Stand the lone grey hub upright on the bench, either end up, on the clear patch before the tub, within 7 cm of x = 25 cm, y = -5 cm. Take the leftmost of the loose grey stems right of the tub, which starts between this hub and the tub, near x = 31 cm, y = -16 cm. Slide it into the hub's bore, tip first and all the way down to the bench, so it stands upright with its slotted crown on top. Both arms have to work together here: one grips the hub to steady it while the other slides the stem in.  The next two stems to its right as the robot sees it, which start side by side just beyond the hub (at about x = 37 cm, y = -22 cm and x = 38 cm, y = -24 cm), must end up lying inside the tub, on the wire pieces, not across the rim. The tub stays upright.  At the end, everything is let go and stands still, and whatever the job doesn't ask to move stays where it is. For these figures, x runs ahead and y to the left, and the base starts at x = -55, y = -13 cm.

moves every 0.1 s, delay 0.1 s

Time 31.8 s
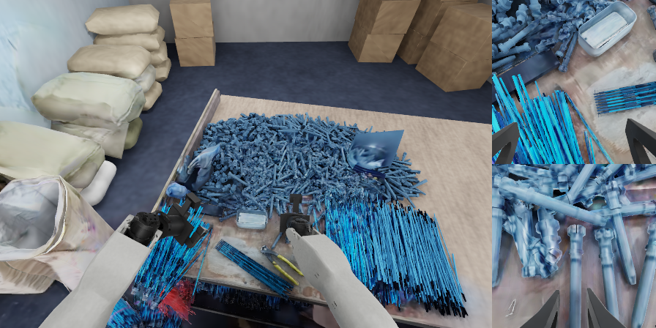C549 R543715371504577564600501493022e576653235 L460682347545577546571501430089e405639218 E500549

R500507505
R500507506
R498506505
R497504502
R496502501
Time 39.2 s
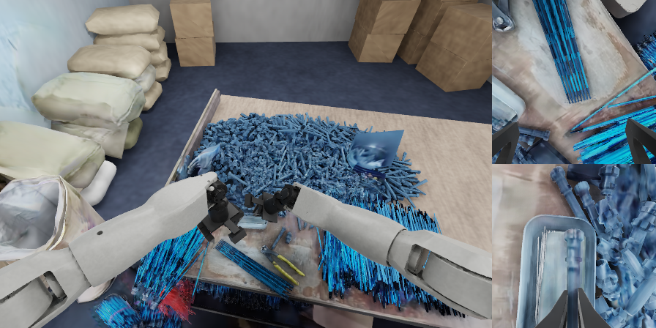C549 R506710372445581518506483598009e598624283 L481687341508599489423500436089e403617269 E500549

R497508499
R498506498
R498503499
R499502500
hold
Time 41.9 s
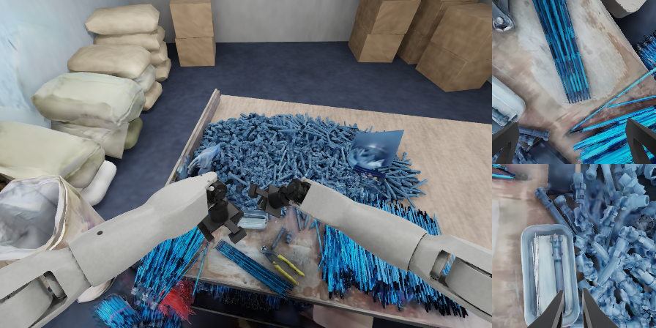C549 R513698373447579530527482595016e609624276 L481687341508599489423500436089e403617269 E500549

R525510483497519503500
R525506486498519503500
R526503489499519502500
R528505489499519502500
R526504488498519503500
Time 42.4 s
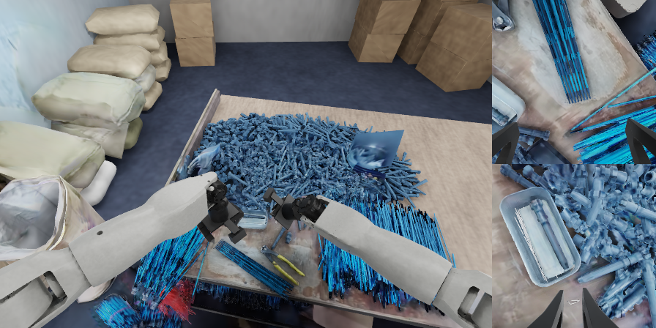C549 R524699368455578544555486582016e615631262 L481687341508599489423500436089e403617269 E500549

R525506486498519503500
R523507485498518503500
R523507486498518503500
R523505487498519503500
R522505488498519503500
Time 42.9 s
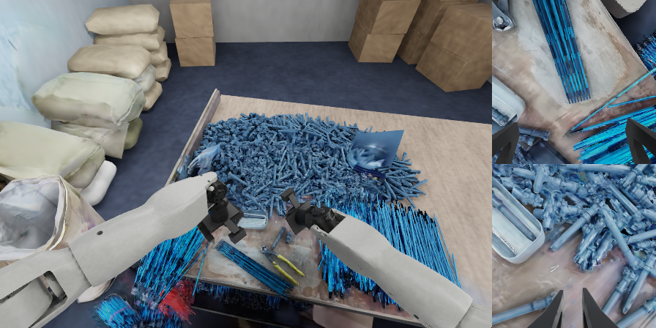C549 R539699366469576557581490558016e616638247 L481687341508599489423500436089e403617269 E500549

R517505486498518504500
R513507487499518504500
R512509489499518504500
R507514494498518504500
R502514499499517504500
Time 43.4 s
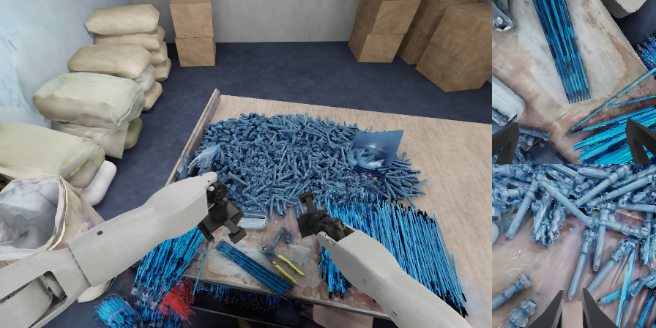C549 R551700363487576563596494527016e611644234 L481687341508599489423500436089e403617269 E500549

R496512499499511504500e482509496
R494510500499508503500e489505501
R501508504500507501500
R505507507501507500500
R500507506500506501500
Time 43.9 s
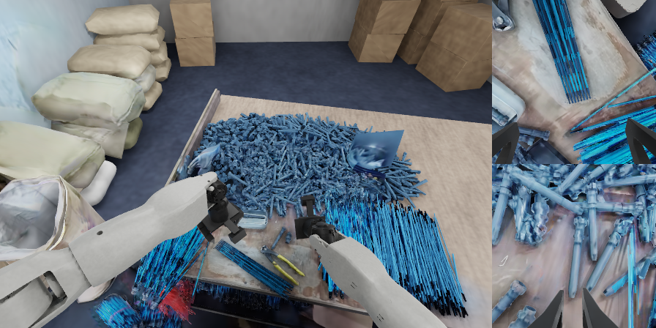C549 R552706363496577564600498509016e602648231 L481687341508599489423500436089e403617269 E500549

R496508504500506502500
R496508503500506502500
R497506502500504501500
R500503502
R500502501e503500503
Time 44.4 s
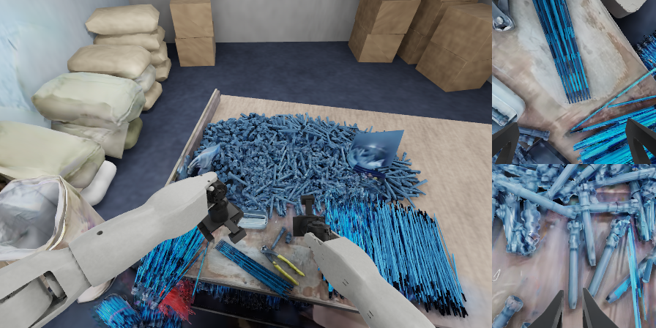C549 R551708364500576565600499501016e597650232 L481687341508599489423500436089e403617269 E500549

Re504500503
hold
R503500502
R502501501
hold
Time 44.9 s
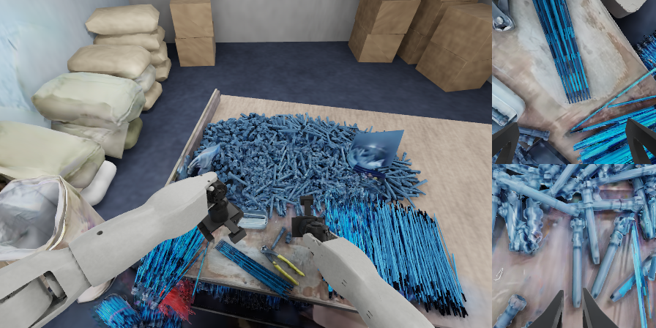C549 R551708364500577564600500501016e597650232 L481687341508599489423500436089e403617269 E500549

hold
hold
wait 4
R498509506500500501508
R496515511500500501508
R496512510499500500506
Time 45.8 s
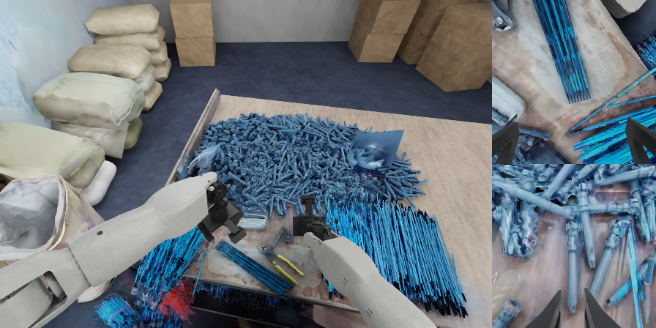C549 R552710366500576565600500500020e597649233 L481687341508599489423500436089e403617269 E500549

R494509509
R492509508
R494511507
R496509506
R495505504
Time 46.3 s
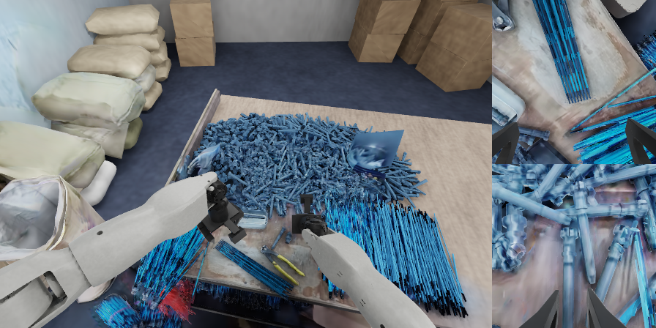C549 R553715370501577564600499499023e595649238 L481687341508599489423500436089e403617269 E500549

R494504504
R494506504
R495508504
R495507504
R495505503
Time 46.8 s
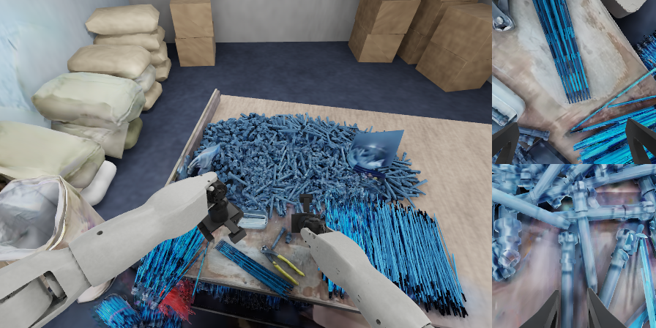C549 R553717372501577564600499499023e594649240 L481687341508599489423500436089e403617269 E500549

R495502502
R494501501
R494502500
R494502499
R495502499
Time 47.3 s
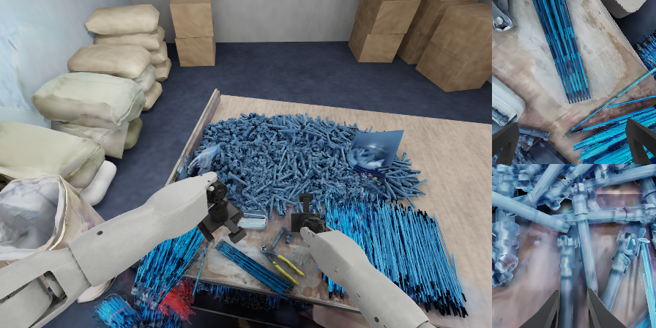C549 R553717373501577564600499499023e593648241 L481687341508599489423500436089e403617269 E500549

R496501499
R498502499
hold
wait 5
R500501500501500500476
R500501500501500500476
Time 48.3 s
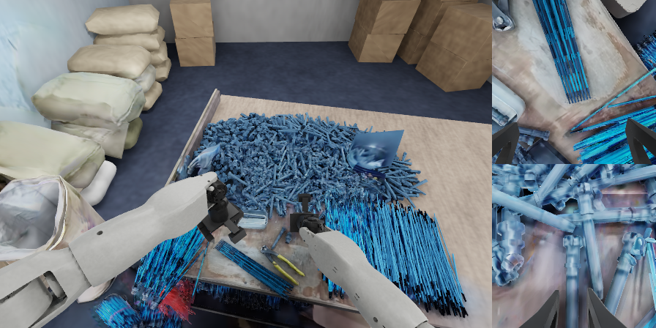C549 R552717373500577564600500500017e593649241 L481687341508599489423500436089e403617269 E500549

R500502500500500500489
R500501500500500500492
R500502500500500500492
R500502500500500500492
R500486499
R500471497
R493466497500496501492
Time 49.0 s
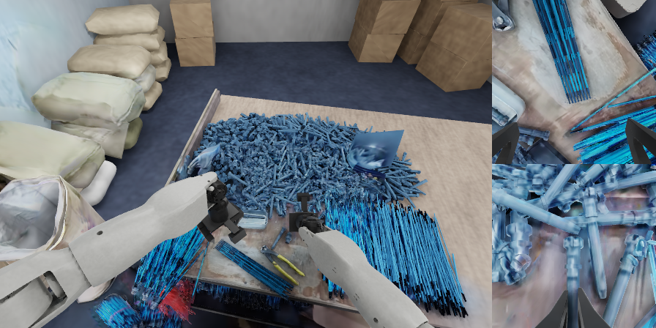C549 R549714372499577564600500501008e594648241 L481687341508599489423500436089e403617269 E500549

R491472498499491501492
R490485498498485500492
R489492499498482500492
R488494502499481500492
R488493504499481499492
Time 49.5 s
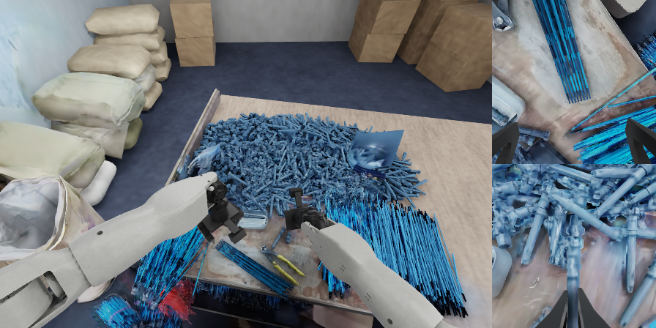C549 R540705369482579559597504524008e601646243 L481687341508599489423500436089e403617269 E500549

R488494506499481499492
R486495505499482500492e523480531
R488497505499482500492e521479532
R489495507499481500492
R491493510500482499492
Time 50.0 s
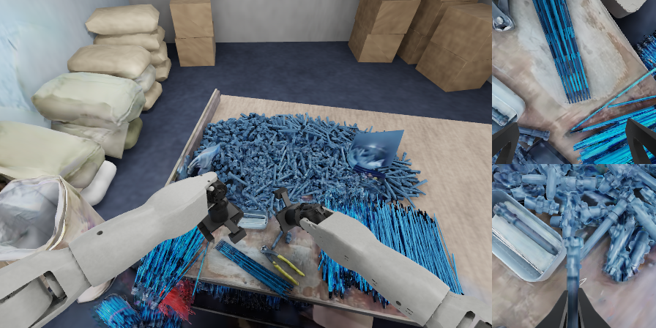C549 R528704366461580545582508557008e610637255 L481687341508599489423500436089e403617269 E500549

R488492510500482500492
R484494508499482501492
R484496506499482500492
R484496506499482500492
R482493507499481501492
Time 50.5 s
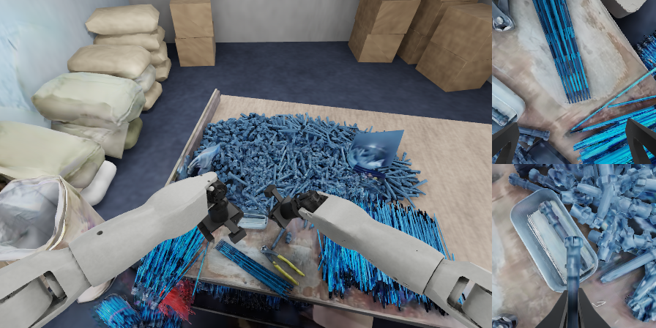C549 R519703366447581524555512582008e611628270 L481687341508599489423500436089e403617269 E500549

R479493508499481501492
R478494507500481501492
R485495508501489501492
R488498506500491501492
R489503503499489501492
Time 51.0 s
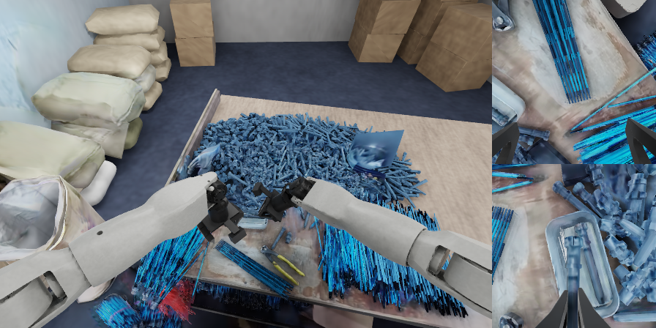C549 R510700367441580508532515594008e606622281 L481687341508599489423500436089e403617269 E500549

R491507501499488500492
R489503503500490500492
R490502504500492501492
R492503505500493501492
R495505503500494500492
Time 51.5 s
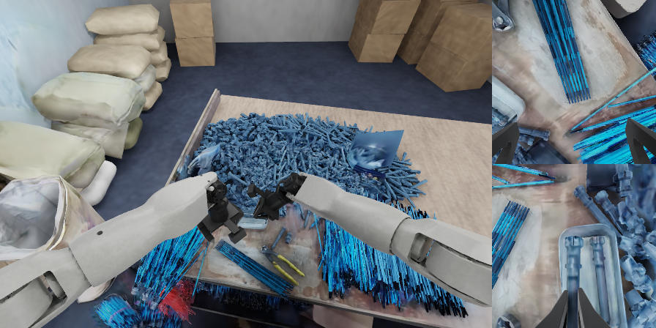C549 R506703366439579495515517597008e599619287 L481687341508599489423500436089e403617269 E500549

R495507501499493500492
R494505501499494500492
R496502503
R498499503
hold
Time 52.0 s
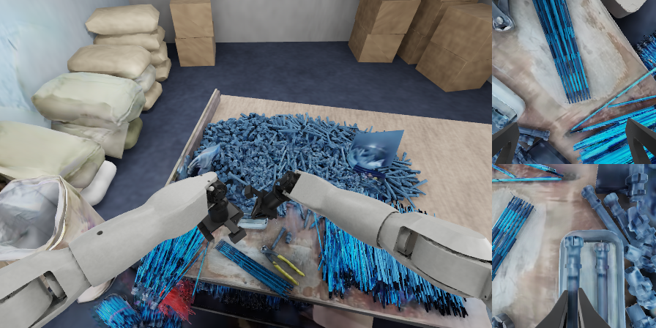C549 R504705366440579489506519598008e593618290 L481687341508599489423500436089e403617269 E500549

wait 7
R500502500
R500502500
R500502500
R500508500501501500492
R500514501501502500492
R499516501500503500492
R497514498
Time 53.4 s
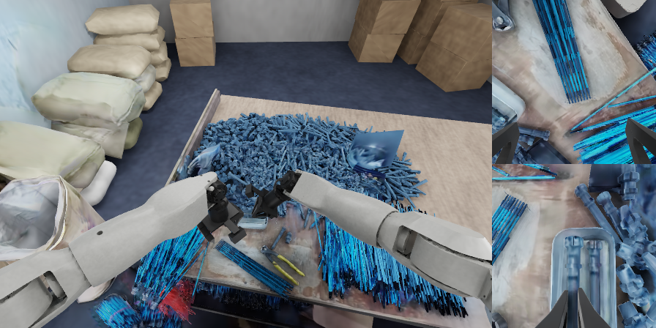C549 R505706368440580491508517598008e593618290 L481687341508599489423500436089e403617269 E500549

R495509497
R496508499
R497509499
R498510499
R497510499
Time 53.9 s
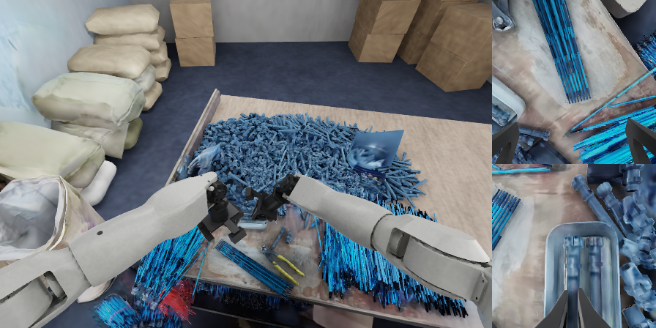C549 R505710368440579491509518598008e590620289 L481687341508599489423500436089e403617269 E500549

R497508498
R497506498
R498504498
R498503499
R498503498
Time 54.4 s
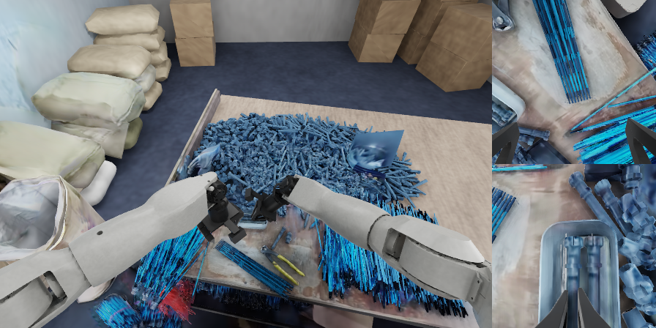C549 R505712368440579491509518598008e588620289 L481687341508599489423500436089e403617269 E500549

R498503498
R498503498
R499502499
R499502500
hold
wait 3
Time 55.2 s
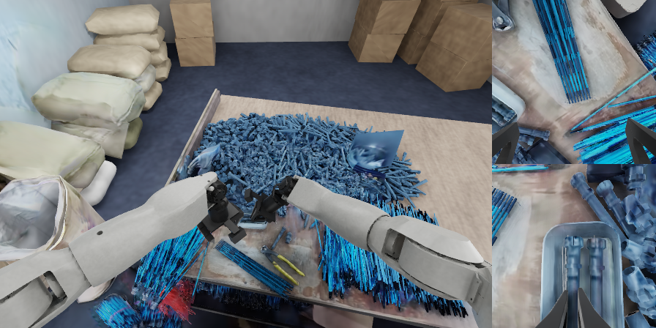C549 R504712367440579491509518598008e588620289 L481687341508599489423500436089e403617269 E500549

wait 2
R500501500500500500514 L500502500500500500460
R500501500500500500507 L500502500500500500460
R500501500500500500505 L500502499500500500468
L500502500500500500488
L500502500
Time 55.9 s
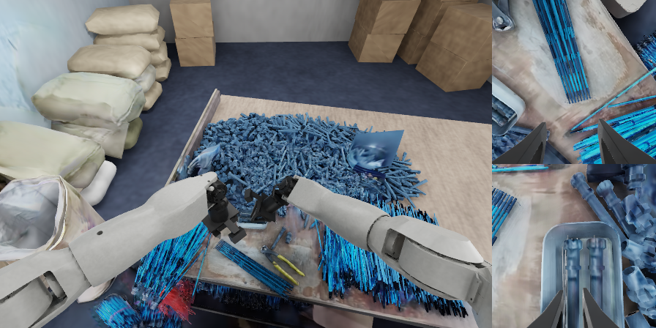C549 R504712367440579491509518598015e589620289 L481687341508599489423500436042e403617270 E500549

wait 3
R502487500 L513503499503506500500
R503473501 L527504499506511501500
R517471500501497501500 L532503500507513501500
R533475503503495501500 L538502498505513499500
R539482504503495500500 L529500500505510500500
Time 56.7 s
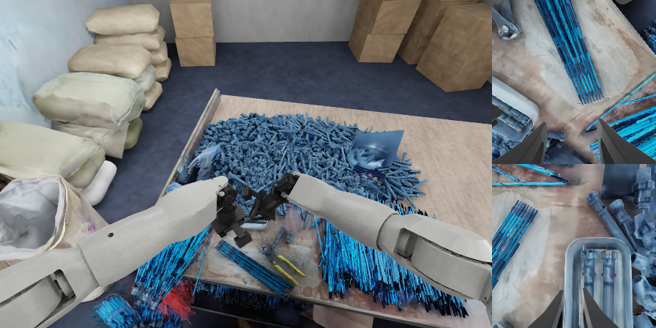C549 R504704365439579489505518598015e595618289 L488688341505600495416502446042e406618271 E500549

R541490501502494500500 L523500502505509501500
R539493499502492501500 L523501501505509500500
R539496496503491501500 L524502500505509500500
R527498498502494500500 L516502500503506500500
R530497499502495500500 L519501500503507500500
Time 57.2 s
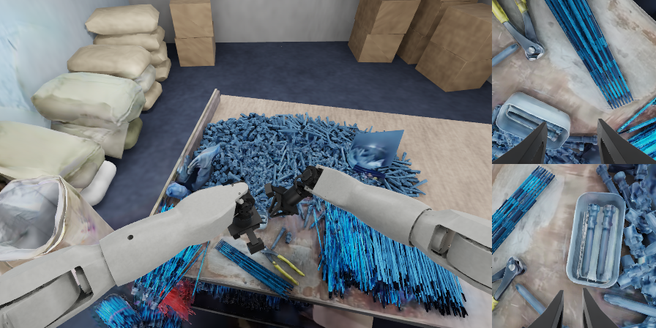C549 R522699365439578485493513599015e608613288 L498689341504600503409504459042e412620274 E500549

R533495498502493501500 L521501501505508500500
R538494497502491501500e520497492 L524502500506510500500
R532497500502495500500e515499493 L519502498503507500500
R531497500502496500500 L518501499503506500500
R533498496502493501500 L520501501504508501500
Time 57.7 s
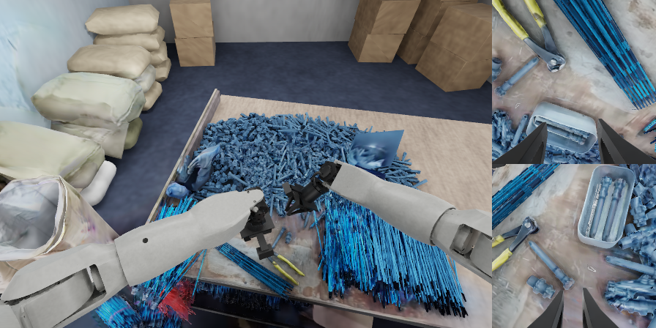C549 R538695365440578482481508598015e617610285 L507690341504600509404506472042e417621277 E500549

R537497494502491501500 L524501501505510501500
R530498499502495500500 L520501500503507500500
R532497500502495500500 L518501500503506500500
R534495498502492501500 L519502501504508500500
R540495497502491500500 L523502501505509500500
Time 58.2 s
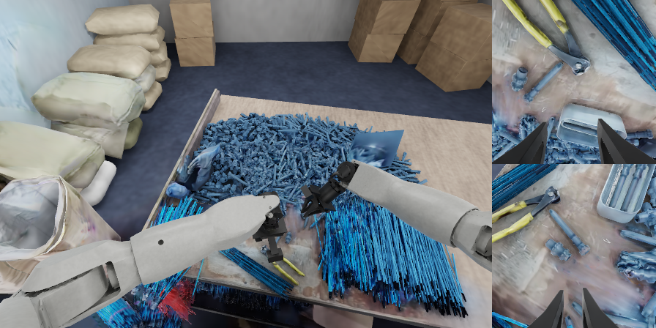C549 R551694361441577476467504594015e623607283 L517690341505599515401507486042e422622279 E500549

R531497500502495499500 L516502500503506500500
R533497501502495500500 L519501500503507500500
R534496498502493501500 L520502501505508501500
R540496497503492500500e512499492 L522503501506509501500
R531497499502495500500e509501493 L518502499503507500500
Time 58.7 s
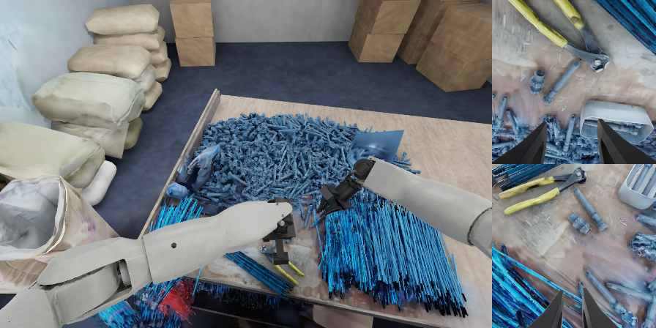C549 R567691360445578471454500589015e628605282 L525692341505597522400506499042e427622281 E500549

R517499501 L519506501504509500500
R504504497 L521510504506512501500
R499504497 L519516505507513502500
R497503498 L518517503506512501500
R497502499 L512513504505509501500
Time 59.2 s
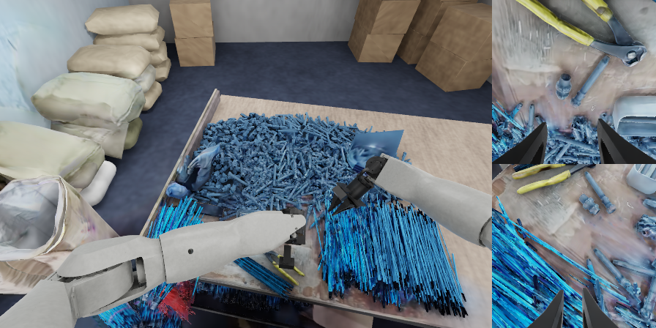C549 R573690361445579472454499589015e630604280 L534696342509595529401504516042e432622283 E500549

R498502499 L506511505504506501500
R499502499 L503510506503505500500
L501510505502505501500
L501509503502504501500
L503508503502503500500
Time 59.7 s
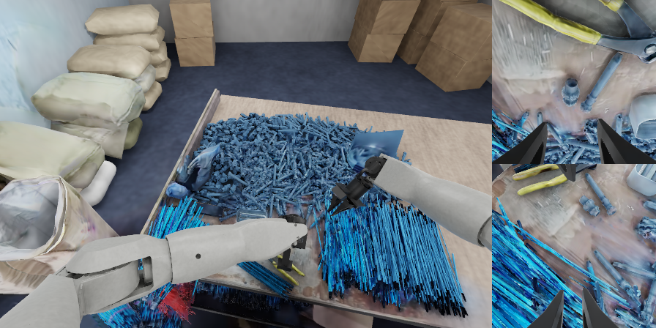C549 R573690361445579472454499589015e630604280 L535702344511594533404501527042e434622284 E500549

L503507502502503500500
L502507503502504500500
L502506503501503500500
L501504502e502505497
L501501501e502505497
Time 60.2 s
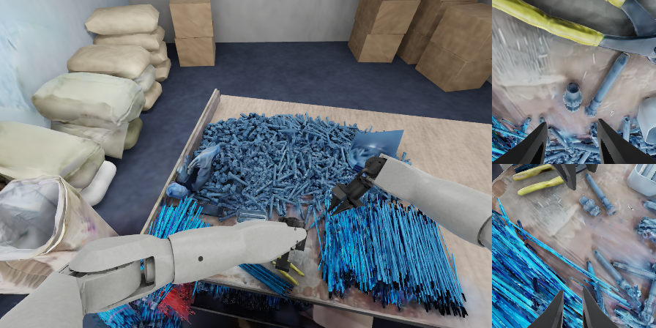C549 R573690361445579472454499589015e630604280 L536705345512593535405500532042e435622284 E500549

L502502498
L501503498
L501502498
L502502498
L501502499
L501502499
L500502499
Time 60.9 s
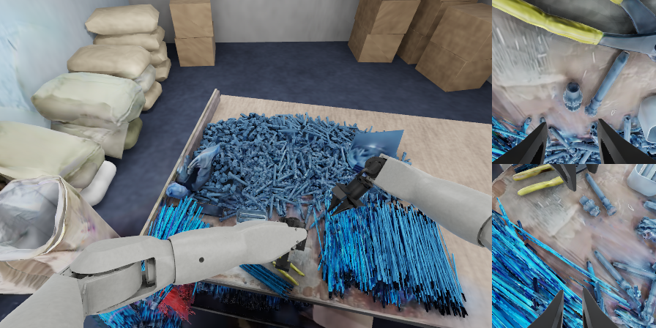C549 R572690361445579472454499589015e630604280 L536705345512593535405500532042e435623284 E500549

L500502500
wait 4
L502511503
L504520505501501500500
L504517505
L504516502
L503515504
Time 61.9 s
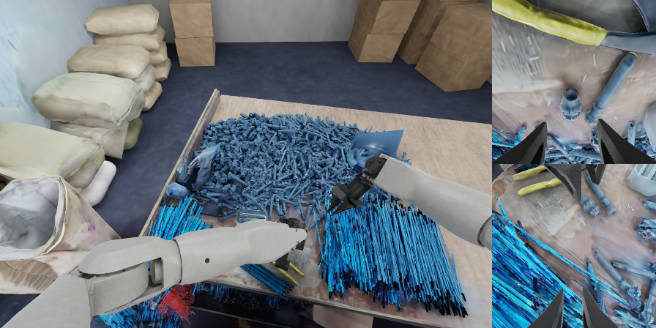C549 R572690361445579472454499589015e630604280 L537710347512593536406500533042e438624284 E500549

L503514505
L502513504e508509494
L501508502e506509494
L501510497
L501509500
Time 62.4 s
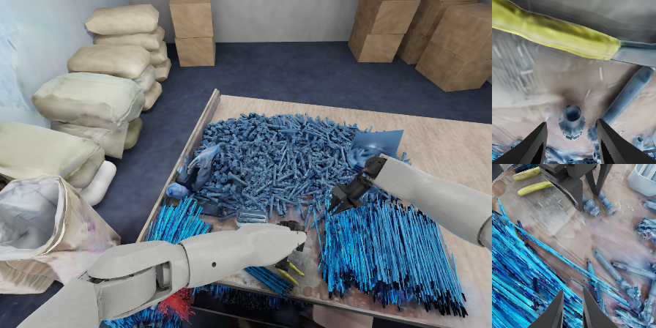C549 R572690361445579472454499589015e630604280 L538716348512593536406500533042e442626283 E500549

L502508503
L502508504
L502507504
L501504503
L501502501
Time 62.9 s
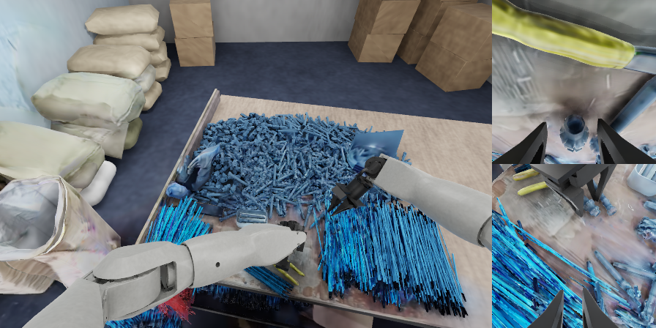C549 R572690361445579472454499589015e630604280 L538718350512593536405500533042e443627282 E500549

hold
hold
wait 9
R500501500500500500512 L500502500500500500460
R500501500500500500512 L500502500500500500460
R500502500500500500508 L500502500500500501473
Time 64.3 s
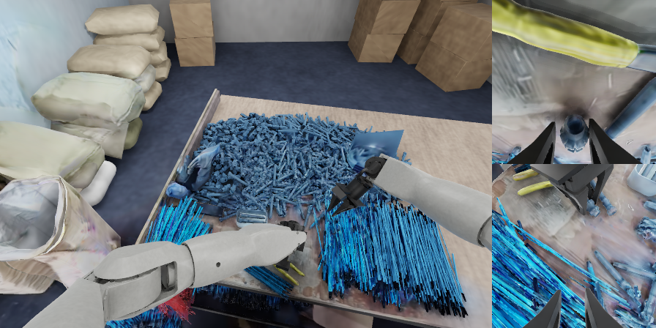C549 R572690361445579472454499589026e630604280 L539718350513593536405500533022e444627282 E500549

L500501500500500501479
L500501500500500500479
L499502500500500500479
L498488500
L498472500
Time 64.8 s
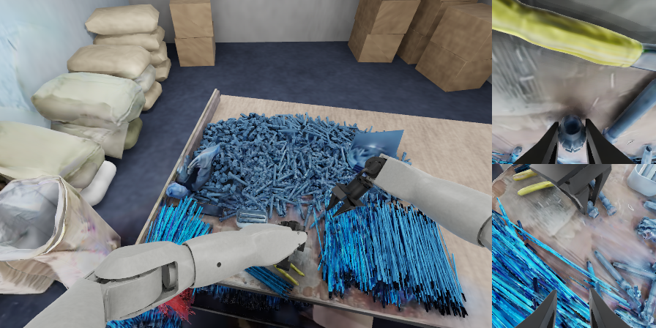C549 R572690361445579472454499589027e630604280 L539717350512593536405500533022e443627283 E500549

L497468499497498497490
L489470505495494495490
L483481506492490494490
L483492502489488493490
L486496499488488492490
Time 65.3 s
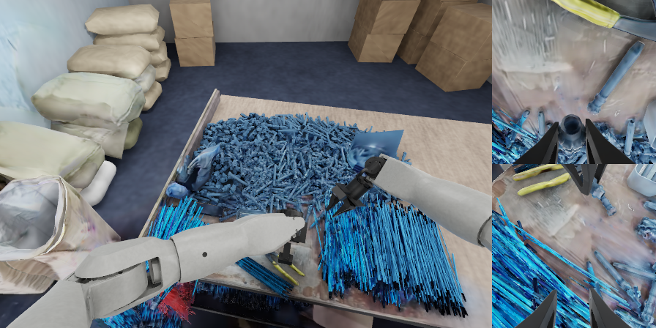C549 R572690361445579472454499589027e630604280 L537704349517594529403510523022e437625283 E500549

L487499496488488491490
L484500496488488492490
L483500497488488492490
L484499498489488492490
L484499499489487492490
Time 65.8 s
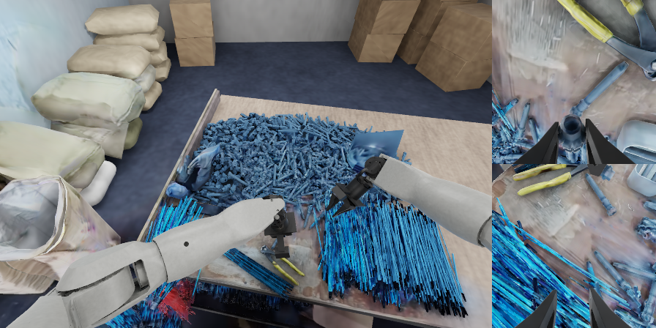C549 R572690361445579472454499589027e630604280 L531702349527595513404528499022e431626279 E500549

L484499498488487492490
L484499498488487491490
L484499499488487491490
L483500499488487492490
L482501499488487492490
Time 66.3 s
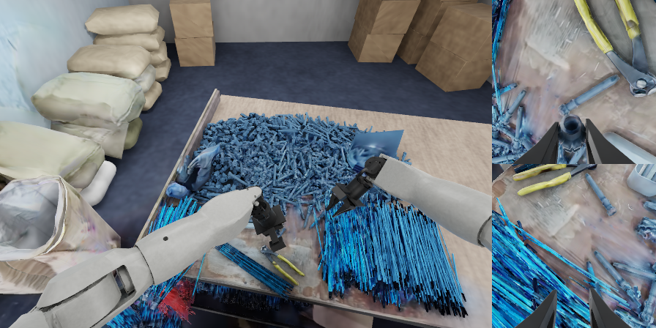C549 R572690361445579472454499589027e630604280 L526699348542591501413540471022e426628274 E500549

L483500498489487492490
L483500498488487492490
L483500498488488492490
L484499499488488492490
L483499499488487492490
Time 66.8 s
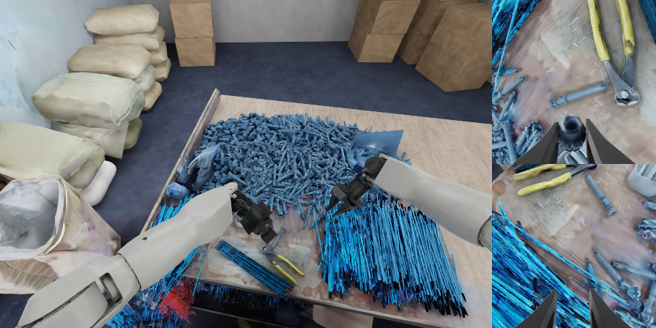C549 R572690361445579472454499589027e630604280 L519696348557582493431544442022e421630269 E500549

L483500499488487492490
L483501498488487492490
L484502498488487492490
L486502497488487492490
L486504497488488492490
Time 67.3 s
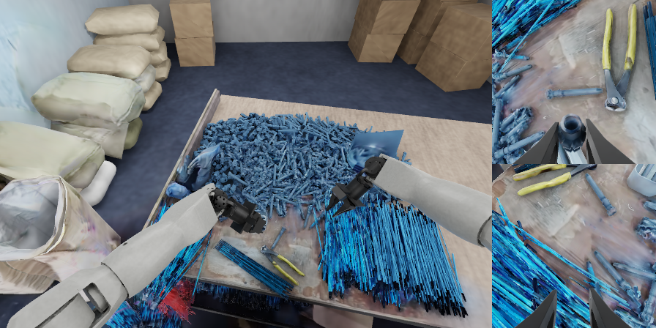C549 R572690361445579472454499589027e629605281 L513693348571570492453538420022e417631263 E500549

L487505497488488492490
R486504502499493500500 L488508498489488492490
R472507505499487501500 L489508498490489493490
R464508507499487501500 L492508498492492495490
R457505509499487502500 L493508499492492495490
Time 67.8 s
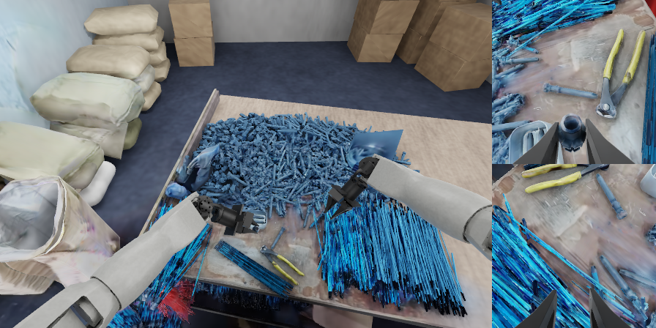C549 R566694360449578463443501582027e621606285 L508695347581558494474528408022e416634257 E500549

R461505509499485502500 L493509500491491494490
R469505510500488502500 L493509500492492494490
R466507508499487502500 L495512498492492494490
R465509506498485501500 L496512498491490493490
R470509506499487500500e442501519 L498510499492492494490
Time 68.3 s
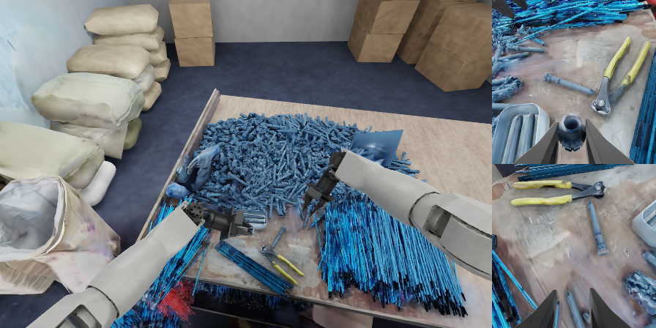C549 R553696363455575452427500569027e601609294 L504698348587550499489518402022e416636254 E500549

R464513500499489501500e444503514 L497512498492492495490
R465515497500491501500 L497511500492492494490
R472515495500494501500 L497509500493492494490e509510489
R486510497500497500500 L499508498495495497490
R495511495 L501511496497497498490
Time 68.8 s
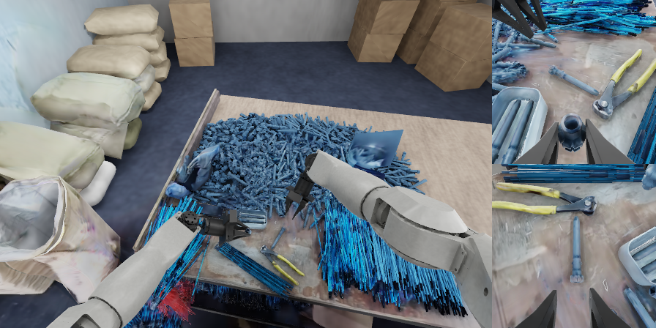C549 R536701363462574445417499556027e579610299 L501702349591541507506505400022e420639250 E500549

R501513493 L500513499498498499490
R501513493 L500514500498498498490
R500512493 L500510500
R499509495 L501508500
R499508496 L500507500499499499490
